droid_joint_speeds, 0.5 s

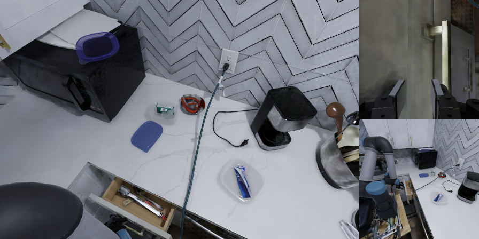R joints -116 -46 146 -189 -131 -200, 168 278 -92, 58 -30 -76, -80 -1 -60, 26. Camera 157 12 827, 53 24 -81, 41 -91 0

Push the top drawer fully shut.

[-0.10, 0.14, -0.05, -0.23, -0.11, -0.12, 0.70]
